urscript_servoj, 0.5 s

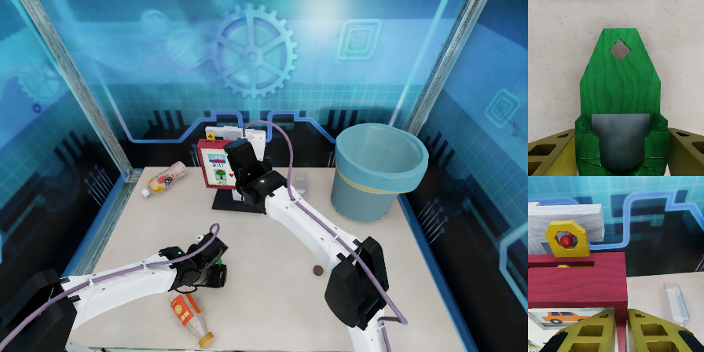R joints 39 120 116 -24 39 18, 515 -21 307, 93 -5 -37, -6 -100 -1, 7. L joints -40 92 52 -32 -11 -36, 267 118 49, 34 -3 -94, -6 -100 1, 56. Camera -42 -63 807, 69 3 -72, 2 -100 -1
servoj([0.6842, 2.0892, 2.0284, -0.4203, 0.6879, 0.3164]) # right
rq_move(237) # right
servoj([-0.7064, 1.6132, 0.9005, -0.5564, -0.1939, -0.6262]) # left
rq_move(102) # left

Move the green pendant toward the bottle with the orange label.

rq_move(255) # right
servoj([-0.8279, 1.7053, 0.9849, -0.6093, -0.2435, -0.8088]) # left
rq_move(216) # left
